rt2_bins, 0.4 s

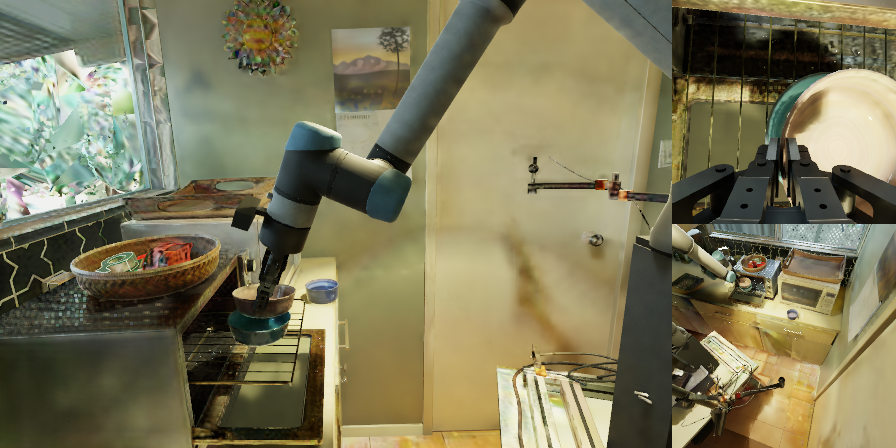R 720 59 239, 38 -7 -92, 15 -98 13, 4. Camera 512 642 496, 13 -97 -21, -99 -12 -4

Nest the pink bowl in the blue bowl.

0 130 129 118 128 128 128 246
